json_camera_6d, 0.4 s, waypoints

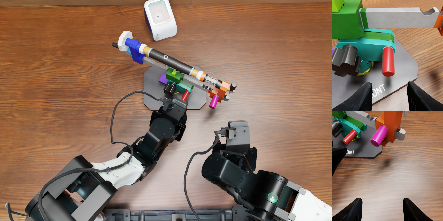R 155 79 737, -4 -47 88, 100 -7 1, 42. L 39 -7 852, 42 -62 66, 89 44 -15, 36. Camera 896, 0 -31 -95
{"right": {"position": [0.155, 0.079, 0.737], "rotation": [-0.057, -0.879, -0.474, 0.998, -0.069, 0.007], "gripper": 0.042}, "left": {"position": [0.039, -0.007, 0.852], "rotation": [0.196, -0.646, -0.738, 0.885, 0.440, -0.150], "gripper": 0.036}}

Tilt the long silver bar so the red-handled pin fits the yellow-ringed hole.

{"right": {"position": [0.155, 0.079, 0.737], "rotation": [-0.057, -0.879, -0.474, 0.998, -0.068, 0.007], "gripper": 0.042}, "left": {"position": [0.053, -0.035, 0.873], "rotation": [0.194, -0.625, -0.756, 0.882, 0.449, -0.145], "gripper": 0.037}}
